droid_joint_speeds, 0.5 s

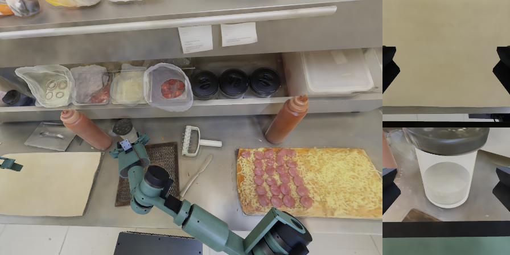R joints 137 -87 -134 -85 5 50 39, 564 52 71, 74 52 -43, 57 -82 0, 75. L joints 49 81 -89 -108 -30 143 -36, 407 457 107, 0 1 -100, 2 -100 -1, 75. Camera 290 -275 624, 52 10 -85, 7 -99 -8

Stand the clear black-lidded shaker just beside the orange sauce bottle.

[0.06, -0.06, -0.03, 0.23, -0.01, -0.14, 0.02, 0.00, 0.00, 0.00, 0.00, 0.00, 0.00, 0.00, 0.00, 0.00]
